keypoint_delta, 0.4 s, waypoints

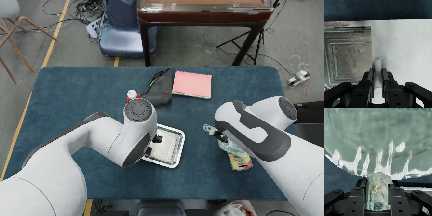R 234 729 205, -31 95 8, -24 0 -97, 22. L -58 724 165, 0 100 1, -95 -1 31, 9. Camera 860, 0 92 39, 100 0 0

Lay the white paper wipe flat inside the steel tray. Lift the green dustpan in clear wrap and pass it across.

R500500501495500479506499522 L566556500510499495494499504
